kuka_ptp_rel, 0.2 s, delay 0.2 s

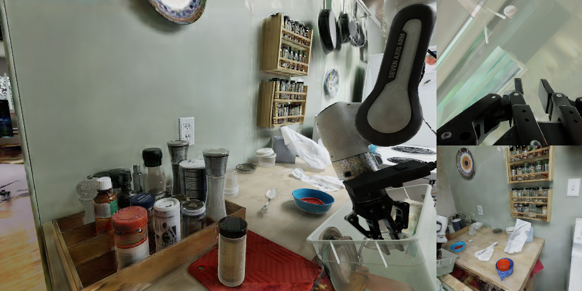R joints 31 5 17 -166 35 146 65, 110 206 -5, -48 -1 -88, 68 63 -38, 25. Camera 54 784 307, 73 -65 -19, -66 -75 1

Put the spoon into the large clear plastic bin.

PTP_REL {A1 -0.96, A2 -6.74, A3 -2.55, A4 1.43, A5 -4.91, A6 -8.22, A7 2.50}
GRIP(24.4)
